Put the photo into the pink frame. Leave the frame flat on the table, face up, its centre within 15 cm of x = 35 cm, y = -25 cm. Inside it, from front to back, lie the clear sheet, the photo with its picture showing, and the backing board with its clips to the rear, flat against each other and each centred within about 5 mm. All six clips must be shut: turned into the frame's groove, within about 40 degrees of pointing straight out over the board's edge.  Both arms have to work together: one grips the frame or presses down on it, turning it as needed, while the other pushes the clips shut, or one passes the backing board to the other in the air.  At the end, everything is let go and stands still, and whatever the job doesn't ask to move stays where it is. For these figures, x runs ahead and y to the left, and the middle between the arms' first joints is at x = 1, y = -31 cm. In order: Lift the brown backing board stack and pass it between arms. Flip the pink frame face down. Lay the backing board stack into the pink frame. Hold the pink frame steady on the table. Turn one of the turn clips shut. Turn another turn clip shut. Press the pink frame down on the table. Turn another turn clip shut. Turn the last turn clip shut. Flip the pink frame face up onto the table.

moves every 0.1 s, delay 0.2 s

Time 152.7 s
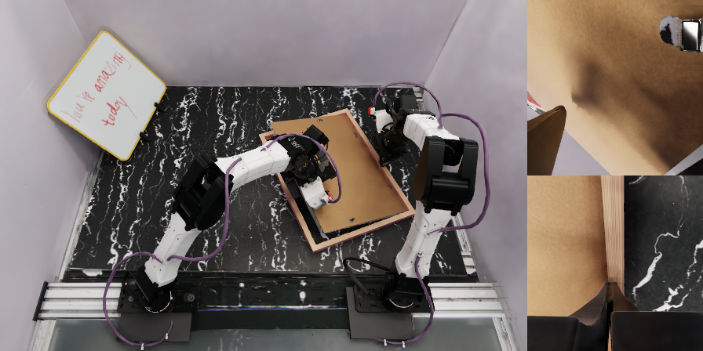C559 R598732405489595529594501534000 L540725393537591518415541467086

R501507499 L481518482492501515500
R501508499 L482516482493502512500
R501508499 L484513483494502510500
R501508499 L489511485495502507500
R501508499 L489510486495502505500
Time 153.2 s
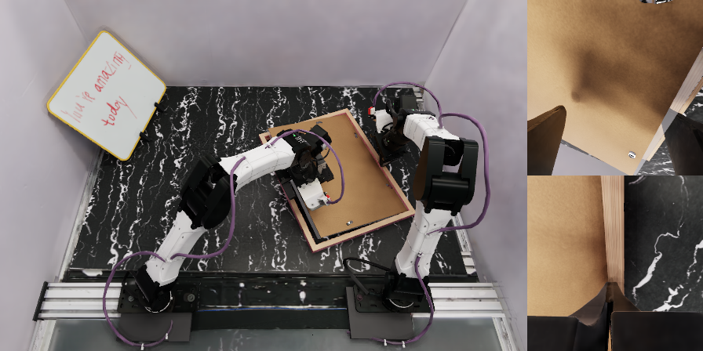C559 R598732405489595529594501534000 L535727391526596514411529465087

R501508499 L489509486496502504500
R501508499 L487508486496502504500
R501508499 L488507486496502503500
R501508499 L490502488497502503500
R501508499 L492498490498501502500
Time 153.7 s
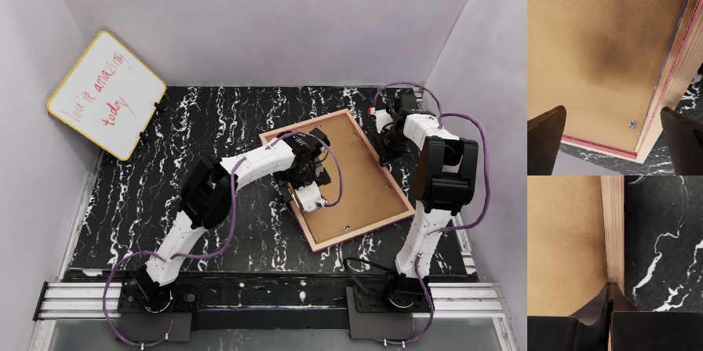C559 R598732405489595529594501534000 L532731389522597511410524465087

R501508499 L493496490
R501508499 L493496490
R501507499 L492497490498501502500
R501508499 L493497491
R501508499 L495499492
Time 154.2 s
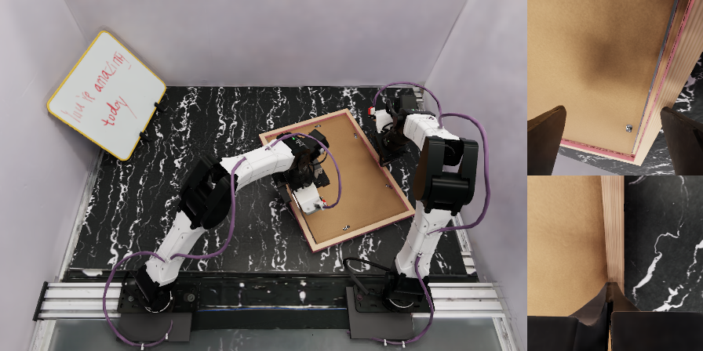C559 R598732405489595529594501534000 L532730388522597512410524465087

R501508499 L496502494497501502500
R501508499 L497505494497501502500
R501508499 L498505495
R501508499 L500504497
R501508499 L501503498
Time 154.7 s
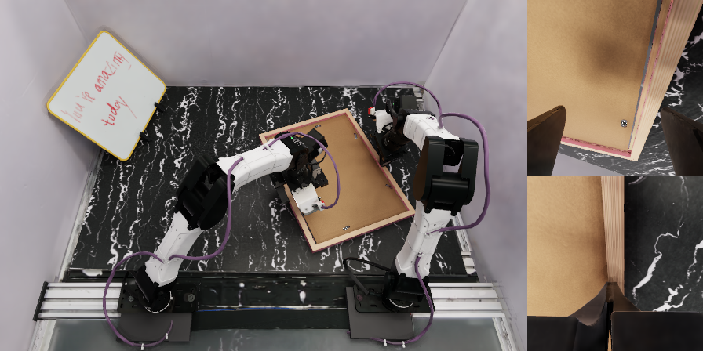C559 R598732405489595529594501534000 L530729387520597510409523465087

R501507499 L501503498
R501508499 L502503499
R501508499 L502503500
R501508499 L502502500
R501508499 L501502501
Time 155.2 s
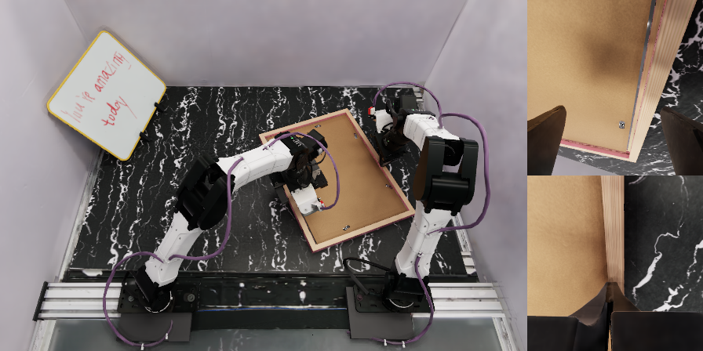C559 R598732405489595529594501534000 L530729386520597509409522465087

R501507499 L501502501
R501508499 L501502501
R501508499 L501502501
R501508499 L501502501
R501508499 L501502501
R501507499 L501502501
R501508499 L500502501
R501508499 L501502501
R501497499 L501498501
R501486499 L501494501
R501484499 L499485503501497499490
R501482499 L496478503501493499490
R499475505501500501514 L491474507500484499483
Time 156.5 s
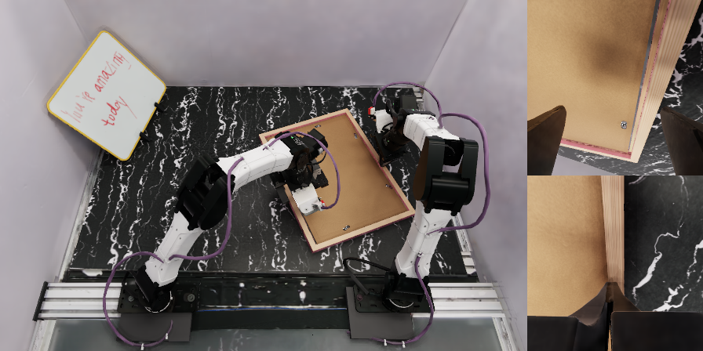C559 R598732405489595529594501534000 L531728387521597510409523466084

R497468513504502501508 L486470512501475498489
R489460531510508501512 L481472517501466496483
R481459544513514501500 L474479521501458496489
R471470556514521502511 L470484522501454496483
R466483565514526503507 L470482525502451494489
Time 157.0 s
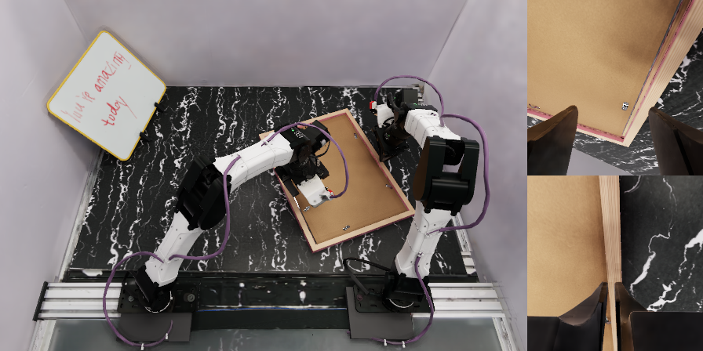C559 R596725410490594533595500530012 L530722389522596514420526447059

R469504560510527504505 L472484526502450493483
R473517553507527505500 L473486524502449492489
R483515539505522504500 L475488523503449491492
R491506530505517503500 L476494522502449491500
R498492522506512501500 L477498521502449491500
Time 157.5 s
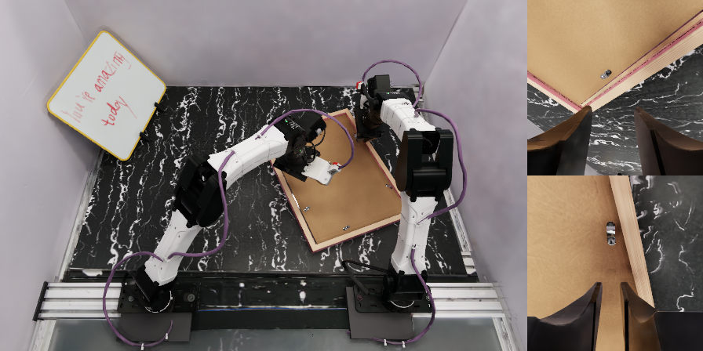C559 R582732428496591541600502507018 L523716396519595526460532414038

R501483518507508500500 L479498522503450490500
R501483515506505500500 L479498522504450489500
R501485512505503500500 L480497522505450488500
R501485512505502500500 L482497523506450487500
R501485511505502499500 L484497525507450486500
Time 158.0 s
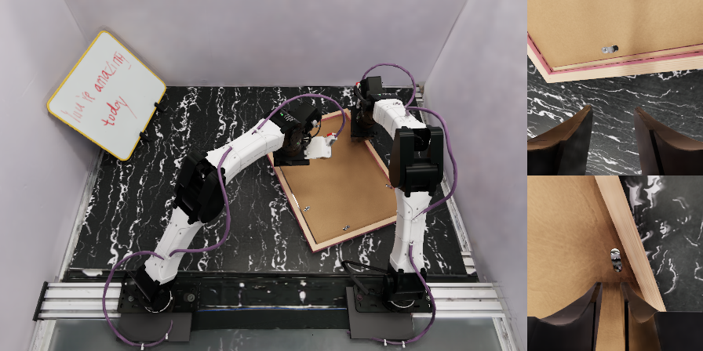C559 R582733431498590543600503498018 L517717400512593534512533406038

R501486510504502499500 L486498526508450485500
R501491506503501499500 L487499527509450484500
R500495502 L488499528509450484500
L489499529510450484500
L489499531511450483500
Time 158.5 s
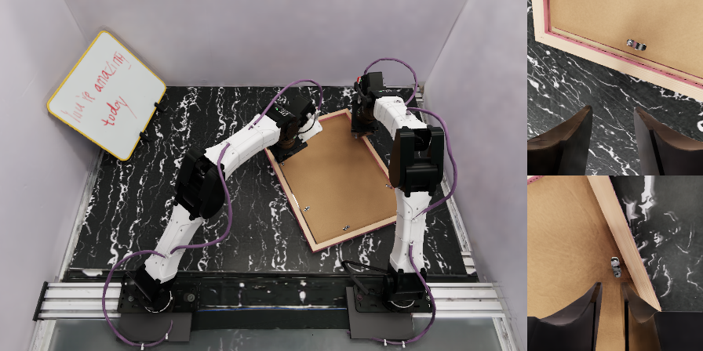C559 R582730434500588547600502496018 L513718405504591542562530427038

L487501530511451483500
L486503530512451483500
L488503533513451483500
L488507536514451483500
L488509537515451483500
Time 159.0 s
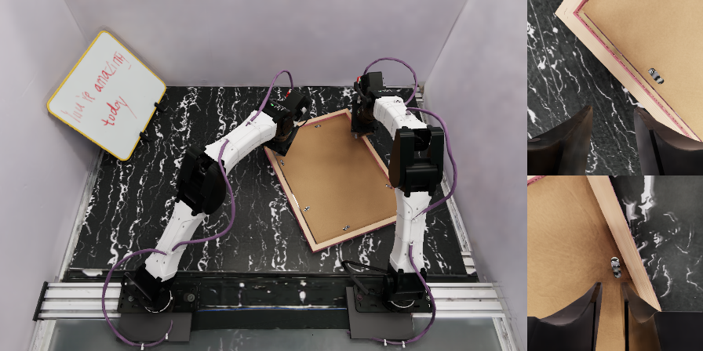C559 R582730434500588547600502496018 L511721411496588547593520470038

L486513535514453485500
L486514534513456487500
L488510530513464490500
L488507525511472493500
L487501517509481496500
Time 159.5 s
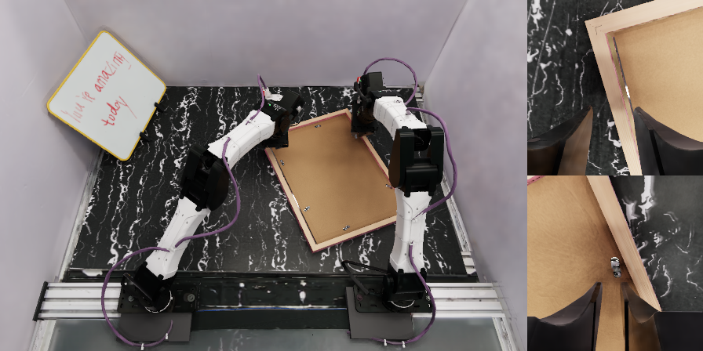C559 R582730434500589546600502496018 L510728419486585550598505518038

R500497501 L488496516508486498500
R500497501 L489495515507490500500
R500497501 L488496513506492501500
R500497501 L488496513506493502500
R500497501 L488496513506494502500
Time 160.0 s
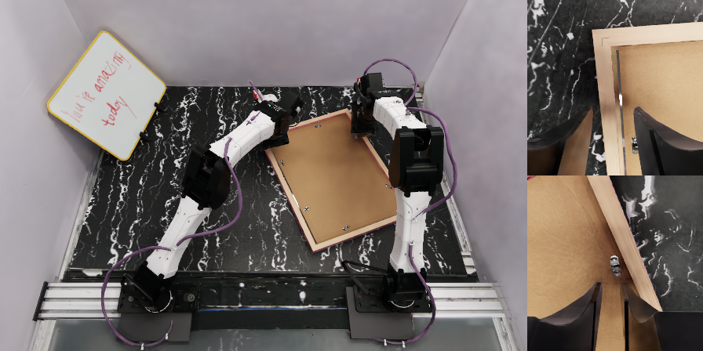C559 R582731434500589546600502496018 L510730420485585551596500529038

R500497501 L489496511505494502500
R500497501 L493497509504496501500
R500497501 L497498504502498501500
R500497501
R499497501 L502500500
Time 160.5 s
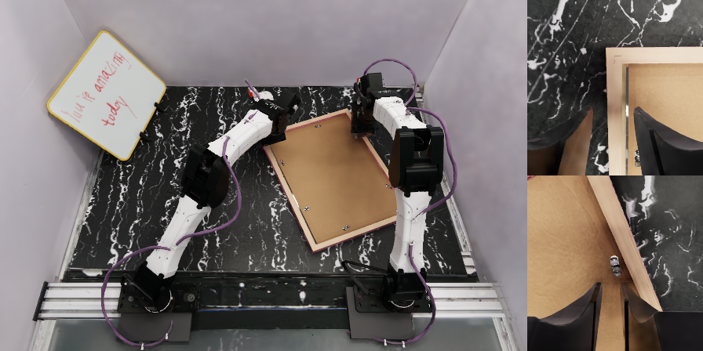C559 R582731434500589546600502496018 L506729424480582554594500535038

R499497501
R500498501
R500498501
hold
hold
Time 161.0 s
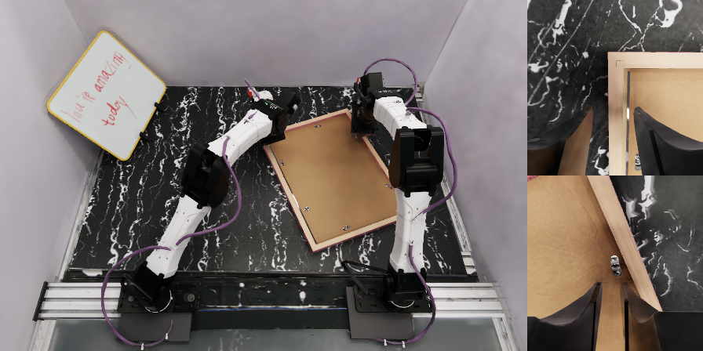C559 R582730434500589546600502496018 L506729424479582554593500536038

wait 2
L500507500
L500512502
L500515502
L500516500
L500517499
L499517498
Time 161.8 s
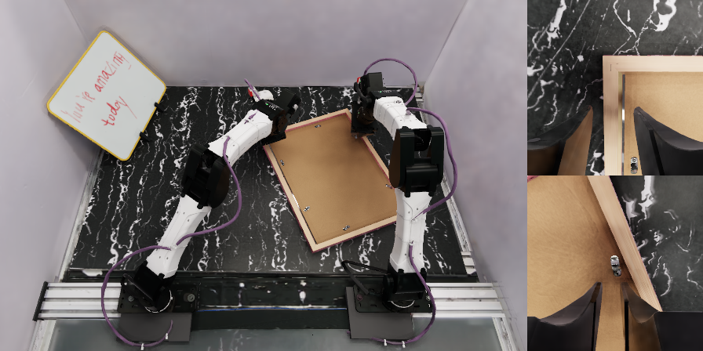C559 R582730434500589546600502496018 L507730425480581555593499536038

L499517499
L499518498
L498517499
L498516498
L498513498
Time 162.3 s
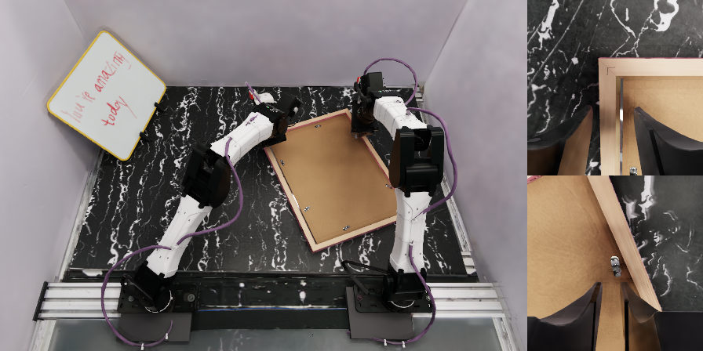C559 R582730434500588547600502496018 L507733426480581555593499536038

L497510497
L497509497
L497508496
L497508496498501501462
L498507496498501501462
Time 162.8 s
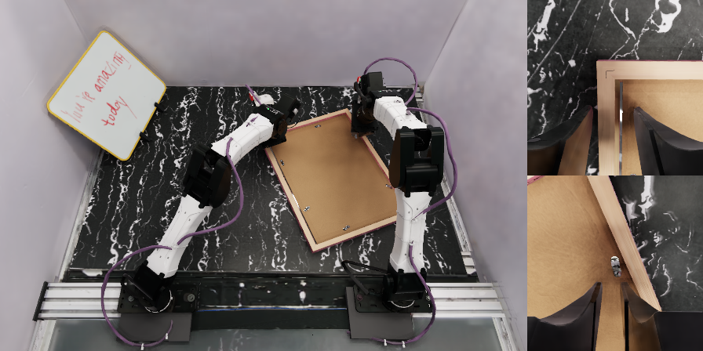C559 R582730434500588547600502496018 L507735426480581555593499536038

L497505495498501501476
L499505495498501500486
L499505495498501500486
L499505495497500500486
L499505495
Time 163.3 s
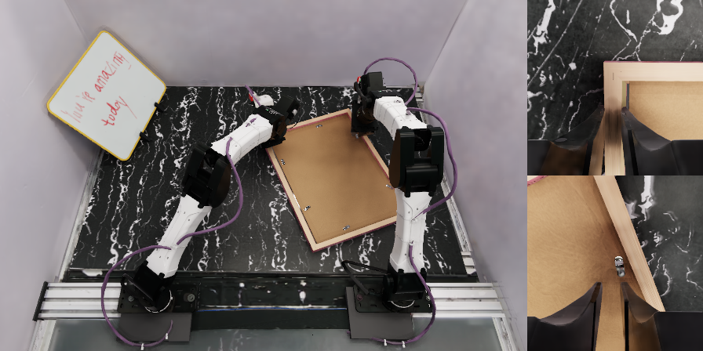C559 R582730434500588547600502496018 L507735426480580556594499535014

L499505495
L499505495
L499504495
L499504495
L499504495
L499504495
L499504496
L500503497
L500503497
L500503497
L500503498
L500503498
L500503498
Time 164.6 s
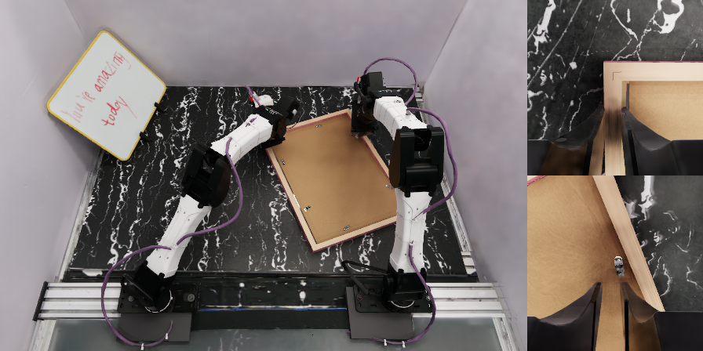C559 R582730434500589547600502496018 L507735426480581556594499535014

L500503498
L500503498
L500503498
L500502498
L499503499
L499502499
L499502499
L500502499
R501505503500498500500 L500502499
R502508505500496500500 L500502499
R502511507500495500500 L499502499
R503515506499495500500 L499502499
R502521504499497500500 L499502499
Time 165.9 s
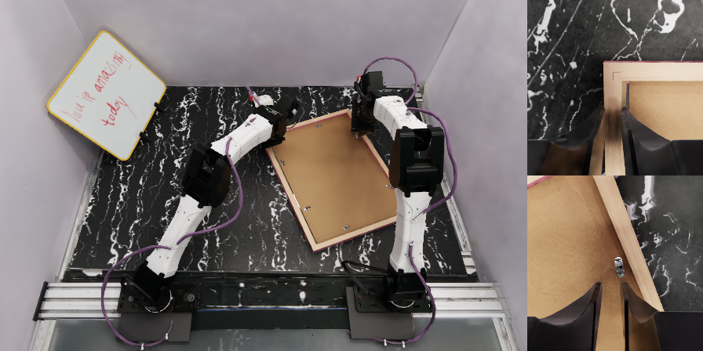C559 R582729435499588548600502498018 L507735426480581555594499535014

R502526501498498500500 L500502499
R502529500497499500500 L500502499
R502531499497499500500 L499502499
R503531497496499500500 L499502499
R503529496496499500500 L499502499
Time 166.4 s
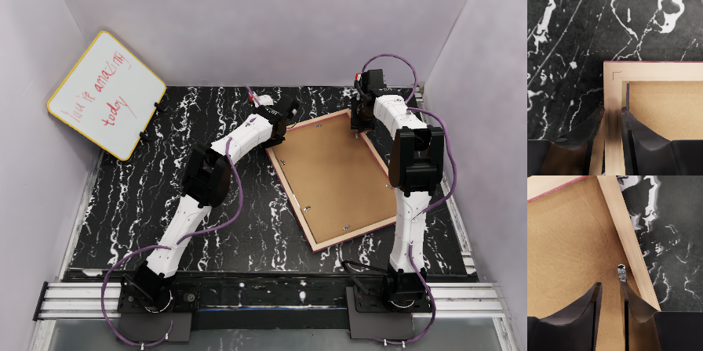C559 R581729437498587550600502501018 L507735426480581555594499535014

R503527495496499500500 L500502499
R502527495496499499500 L500502499
R503527494496499499500 L499502499
R503527494495499499500 L499502499
R503525494495500500500 L499502499
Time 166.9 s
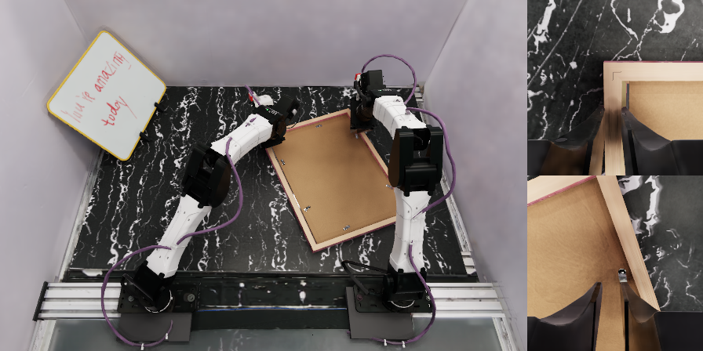C559 R581730437497586550600502501019 L507735426480581555594499535014

R502518495496500500500 L500502499
R502510496 L500502499
R502510497 L500502499
R502510496 L499502499
R502510496 L499502499
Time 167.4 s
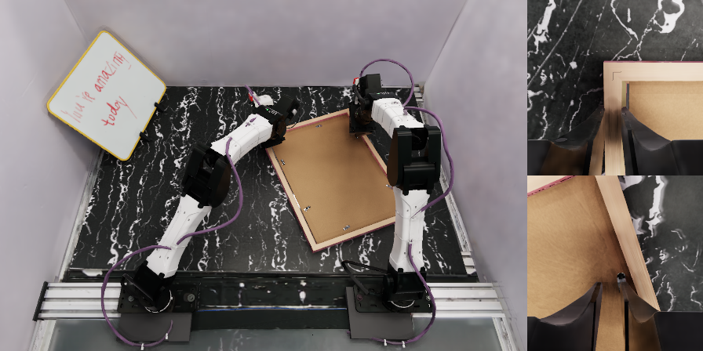C559 R581733437498588548600502502019 L507735426480581555594499535014

R502510496 L499502499
R501509496 L500502499
R502510496 L500502499
R502510496 L500502499
R502510496 L499502499
R502509496 L499502499
R502510496498500500487 L499502499
R502510496498500500487 L500502499
R501510495497500500491 L500502499
R497510493496500501500 L500502499
R497509492496500501500 L499502499
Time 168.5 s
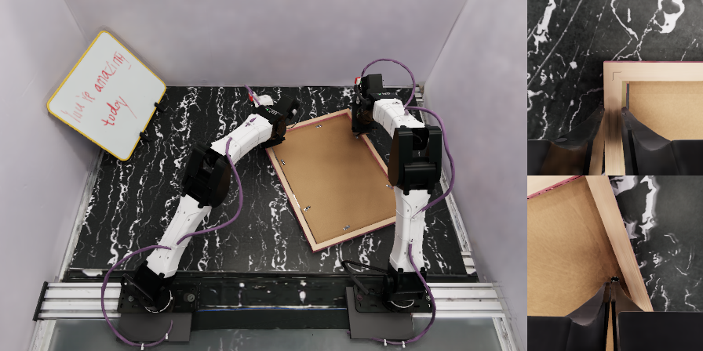C559 R583733438498587550600501502002 L507735426480581555594499535014

R497509492496500501500 L499502499
R498509492496500501500 L500502499
R501509492496511501500 L500502499
R503509492496521502500 L500502499
R505509492496531502500 L499502499
R507509492495537502500 L499502499
R506509491495540501500 L499502499
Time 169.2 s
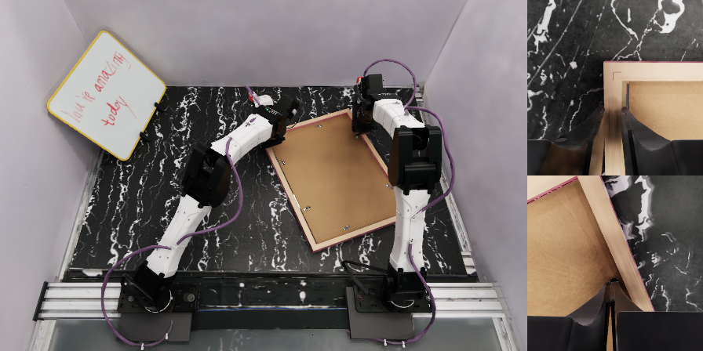C559 R583733438502586550599504490002 L507735426480581555594499535014

R505509490494542500500 L500502499
R504509489495542500500 L500502499
R504509488495543500500 L500502499
R505508487495543500500 L499502499
R505508486494543500500 L499502499
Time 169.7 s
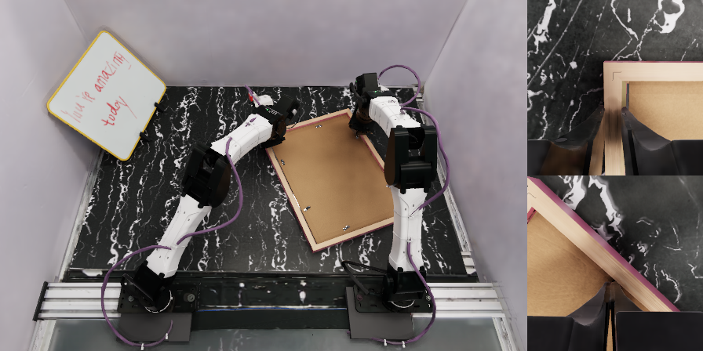C559 R585734439520587545586506449002 L507735426480581555594499535014

R505508484494543499500 L500502499
R505508483494543499500 L500502499
R506506481494543498500 L500502499
R506506480494543498500 L499502499
R505506480494532497500 L499502499
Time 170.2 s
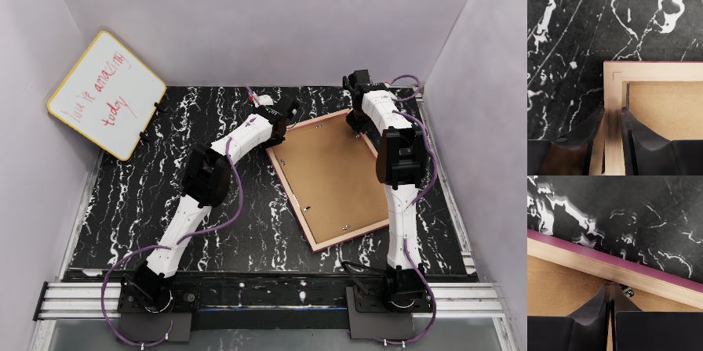C559 R585734439535589530554508416002 L507735426480581555594499535014

R504506481494521497500 L500502499
R504506481494512496514 L500502499
R503505483494507496514 L500502499
R503506483493504496511 L499502499
R504506481491502496500 L499502499
